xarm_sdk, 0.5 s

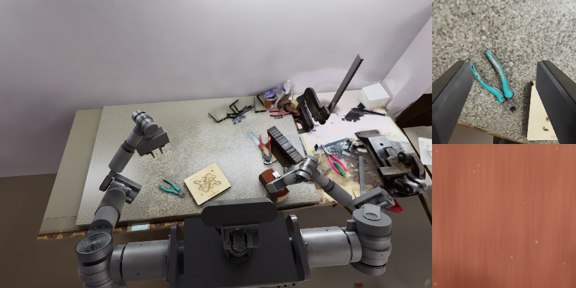R 377 -269 57, 30 16 -94, 42 -91 -1, 80. L 522 322 210, 0 -1 -100, 46 -89 1, 37. Camera -95 45 1246, 53 -2 -85, -7 -100 -2
right.set_servo_cartesian([377.0, -268.8, 56.7, -179.1, -19.9, 24.7])
right.set_gripper_position(850)
left.set_servo_cartesian([521.9, 321.6, 209.6, 179.4, 0.0, 27.3])
left.set_gripper_position(388)

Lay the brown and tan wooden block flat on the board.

right.set_servo_cartesian([376.4, -268.2, 52.3, -179.6, -20.0, 24.6])
right.set_gripper_position(379)
left.set_gripper_position(375)
